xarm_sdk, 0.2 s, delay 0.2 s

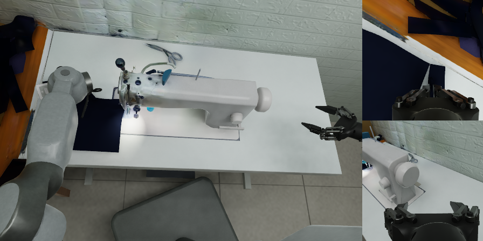R 291 -453 198, 75 31 -59, 36 -93 -4, 89. L 738 264 13, 51 24 -83, 86 -3 52, 9. Camera 211 144 865, 28 -27 -92, -39 -91 15
right.set_servo_cartesian([290.8, -452.6, 197.9, -176.2, -53.9, 18.0])
right.set_gripper_position(850)
left.set_servo_cartesian([738.2, 263.8, 12.7, 147.9, -12.7, 96.0])
left.set_gripper_position(82)

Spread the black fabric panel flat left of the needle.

left.set_servo_cartesian([750.6, 257.6, 45.6, 147.8, -21.3, 88.6])
left.set_gripper_position(0)
